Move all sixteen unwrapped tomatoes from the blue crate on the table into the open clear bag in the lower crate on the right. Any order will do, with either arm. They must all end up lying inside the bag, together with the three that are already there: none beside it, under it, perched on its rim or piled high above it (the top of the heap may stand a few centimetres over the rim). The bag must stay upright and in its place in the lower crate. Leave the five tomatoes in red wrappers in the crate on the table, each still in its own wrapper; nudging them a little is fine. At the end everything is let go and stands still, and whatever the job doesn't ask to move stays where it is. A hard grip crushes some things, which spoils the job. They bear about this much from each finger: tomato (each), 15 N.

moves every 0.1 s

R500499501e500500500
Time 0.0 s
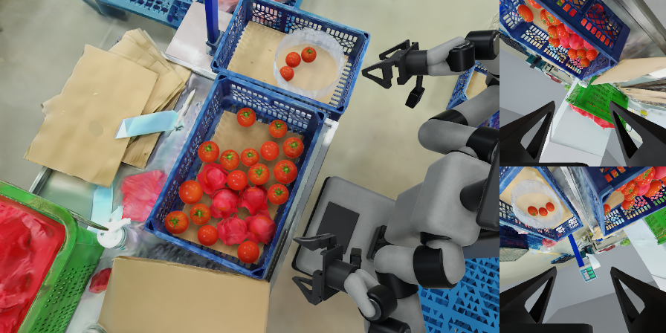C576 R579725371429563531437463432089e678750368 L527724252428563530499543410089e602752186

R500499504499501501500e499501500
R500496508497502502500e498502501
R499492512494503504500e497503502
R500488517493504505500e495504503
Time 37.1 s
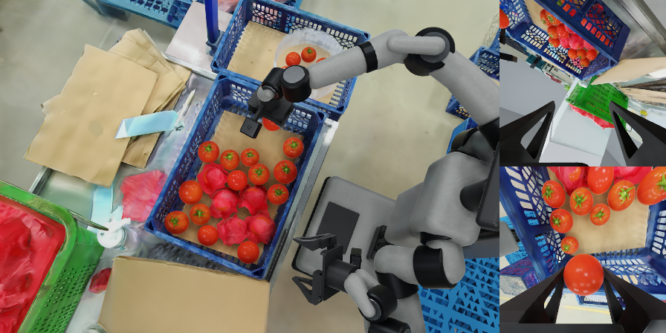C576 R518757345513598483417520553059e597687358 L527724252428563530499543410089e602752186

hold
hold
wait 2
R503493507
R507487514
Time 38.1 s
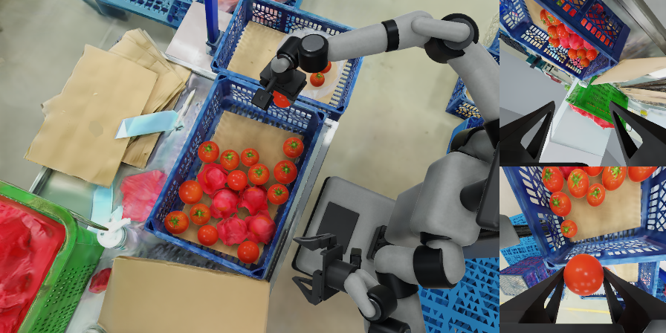C576 R527749362508598481420518558059e609683364 L527724252428563530499543410089e602752186

R534522564499516504500
R533532561498517505500
R534545555498519505500
R533551552498521505500
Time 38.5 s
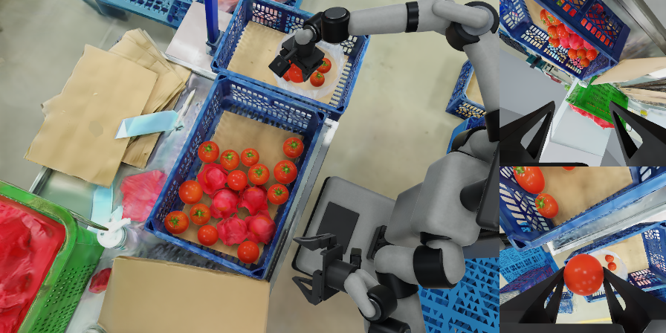C576 R538761384495598479434513574059e622687373 L527724252428563530499543410089e602752186

R531553548498521505500
R530555548498522505500
R528557547498522505500
R526558547498521505500
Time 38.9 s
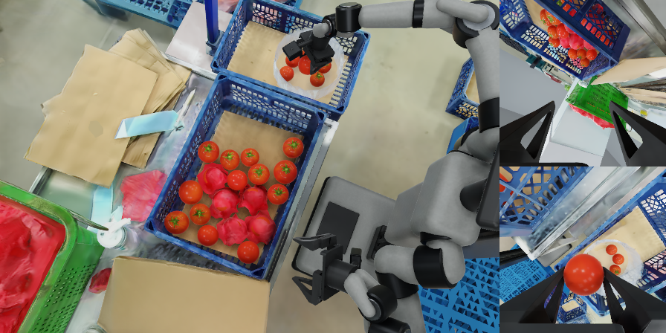C576 R547781401481596479456511589059e629696379 L527724252428563530499543410089e602752186

R523559545498520505500
R521561542498519505500
R517567530498516504500
R515572522498513502500
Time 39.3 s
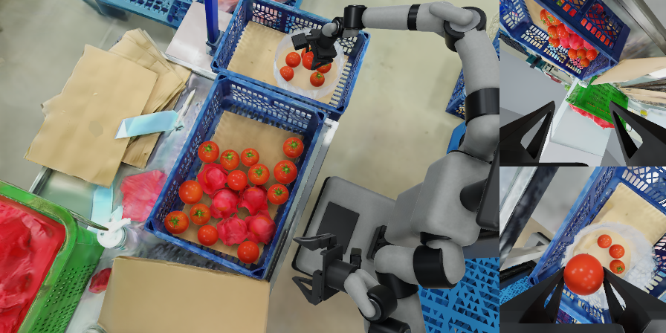C576 R553804416468593483478510597059e628708384 L527724252428563530499543410089e602752186

R510570511499508500500
R505566502499504500500
R501550496
R500535496
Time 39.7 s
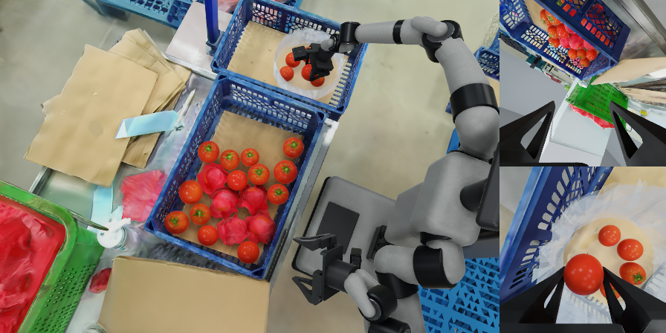C576 R554826417467593482483513598059e623721385 L527724252428563530499543410089e602752186

R501517501
R502506504
R502502503
R503501503
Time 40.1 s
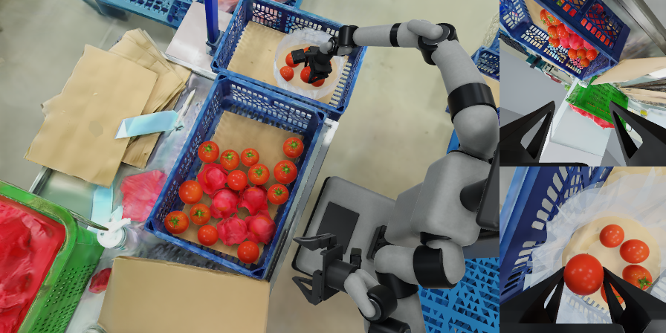C576 R554829417467593482483513598059e622724385 L527724252428563530499543410089e602752186

R503502503
R503502503
R502501502
R502501502
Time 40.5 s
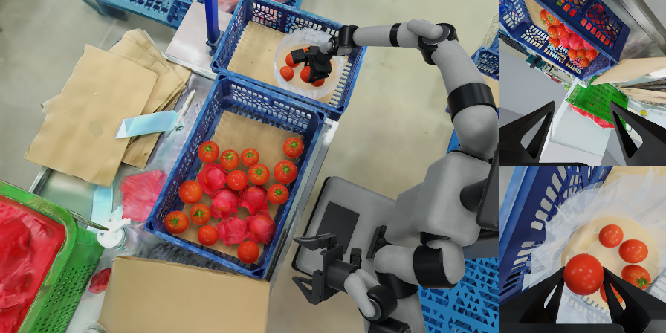C576 R554829417467593483483512598059e622724385 L527724252428563530499543410089e602752186

R502501501
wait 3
R499511499
R497521498
R496531496
R491535490
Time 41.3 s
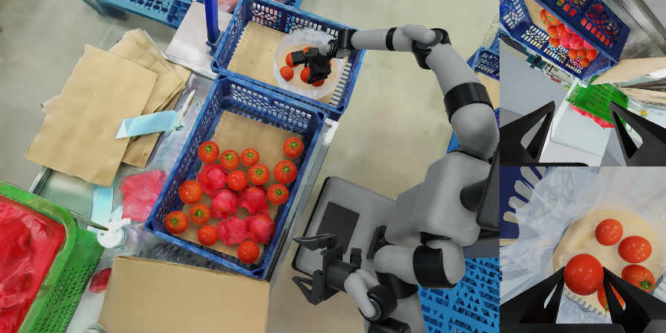C576 R554836419467593485484510598059e619729384 L527724252428563530499543410089e602752186

R490531490
R493527491
R495522492
R494520493
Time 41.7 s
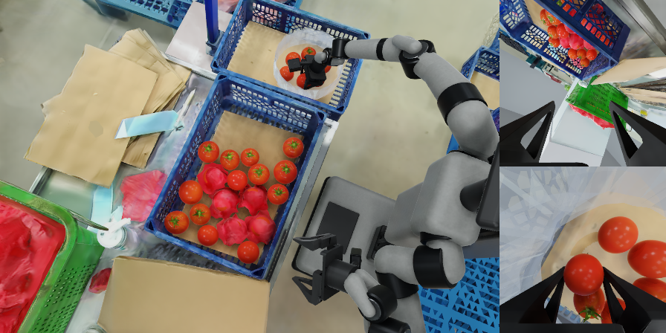C576 R552846419467593485484510598059e614737381 L527724252428563530499543410089e602752186

R495512493
R497505493
R498501495
R497500496
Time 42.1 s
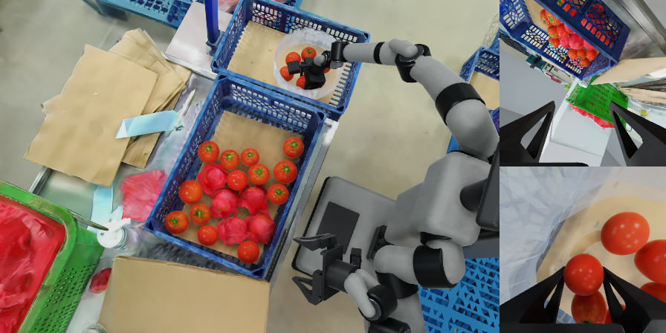C576 R553849418467593485485510598059e613740380 L527724252428563530499543410089e602752186

R497499496
R498499496
R498499497
R499500498
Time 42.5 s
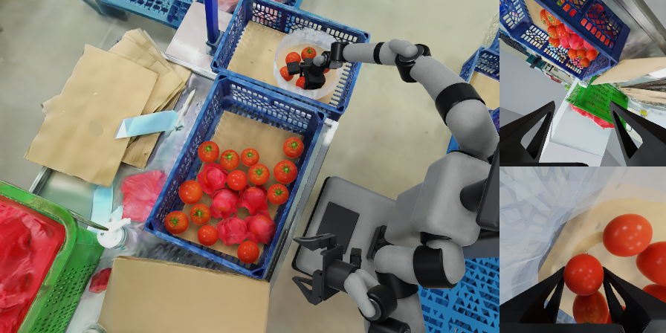C576 R552849417467593484484511598059e613740380 L527724252428563530499543410089e602752186

hold
hold
hold
R500499500501500500514
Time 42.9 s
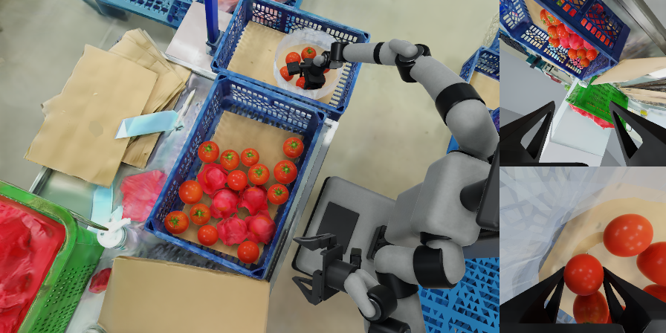C576 R552849417467593484484511598061e613739380 L527724252428563530499543410089e602752186

R500498500500500500513
R500489500500499500508
R503481502500497499500
R506463504501493499500
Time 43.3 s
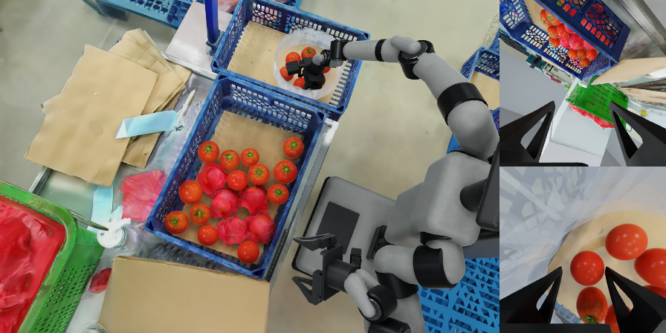C576 R551843415468593482479512597071e615735382 L527724252428563530499543410089e602752186

R508449506501489500500
R508435508502483501500
R509429510502478502500
R506426507503473503500
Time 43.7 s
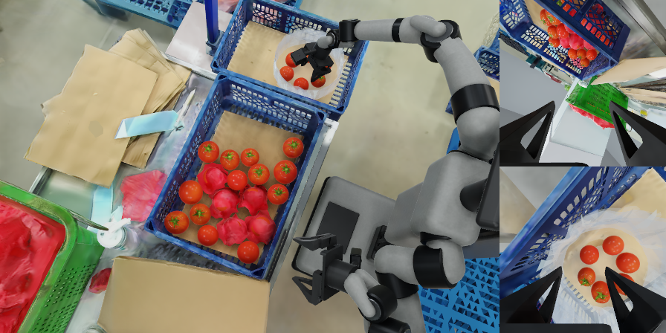C576 R553819416472592474453510588071e623718384 L527724252428563530499543410089e602752186

R505428504503470503500
R503431497503467503500
R501433494504466504500
R496438486505466505500
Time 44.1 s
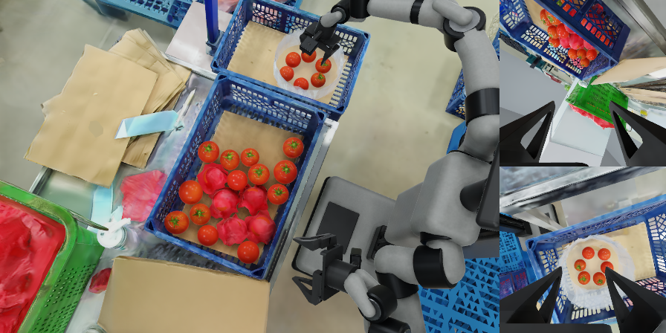C576 R554791414481592467418504557071e629705383 L527724252428563530499543410089e602752186

R492441480505466506500
R483448470505466506500
R477453464506467507500
R474463456507467507500
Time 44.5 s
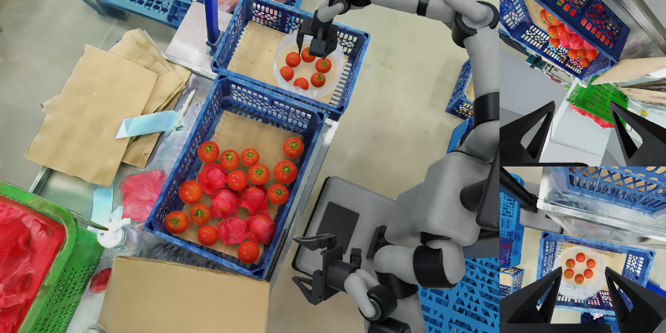C576 R548771402489594467401493513071e630698381 L527724252428563530499543410089e602752186

R469469449507465507500
R466472445508465507500
R464473444509467507500
R464476442510469507500
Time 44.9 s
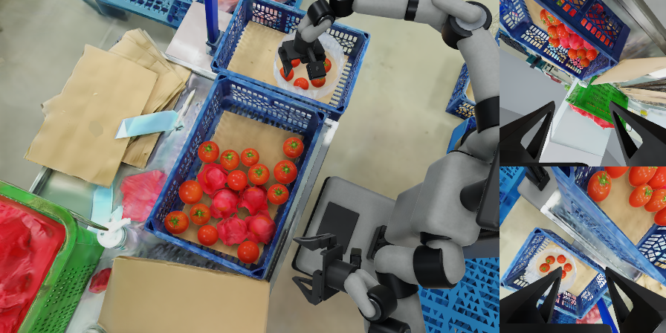C576 R535760381494597475407485466071e622695378 L527724252428563530499543410089e602752186

R464476441510470507500
R464483439510473505500
R463490438511475504500
R464505437510478503500
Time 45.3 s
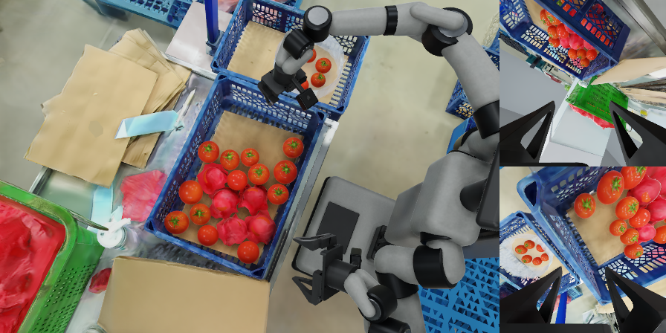C576 R521754359494599488426487433071e609694373 L527724252428563530499543410089e602752186

R464515438509480503500
R465527442507484502500
R466535443505488502500
R473544453502493500500
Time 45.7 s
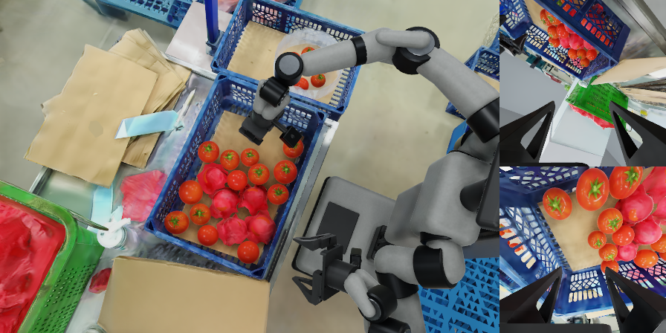C576 R508764337492600498443494418071e594700365 L527724252428563530499543410089e602752186

R479546461500496500500
R488539478
R495531491
R498518499
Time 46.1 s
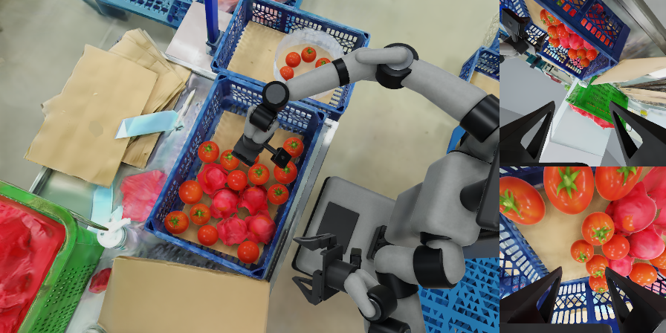C576 R503776330492600498445494417071e587707360 L527724252428563530499543410089e602752186

R499509500
R500503499
R500502499
R500502499
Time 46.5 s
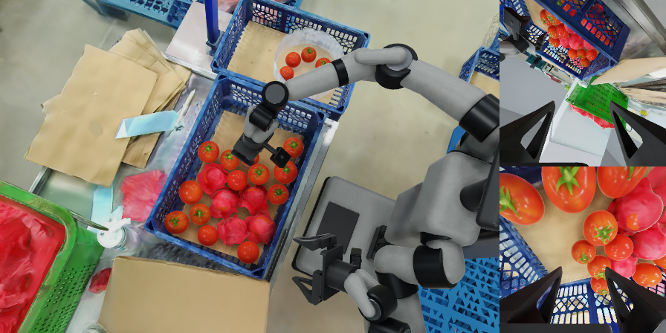C576 R503777330492600498444494417071e587708360 L527724252428563530499543410089e602752186

R500502499
hold
hold
R499511499
R499520499
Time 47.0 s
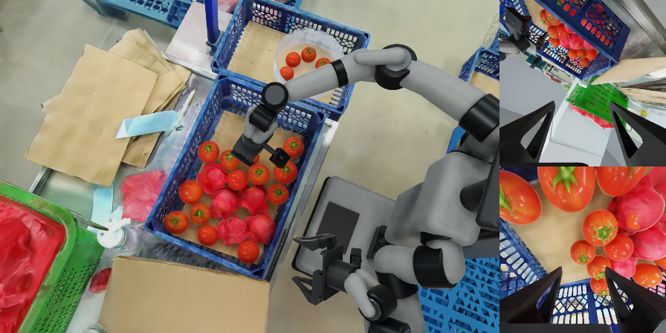C576 R502780330492600498444494417071e586709360 L527724252428563530499543410089e602752186

R500526499
R499525499499501500500
R498522499
R499520498
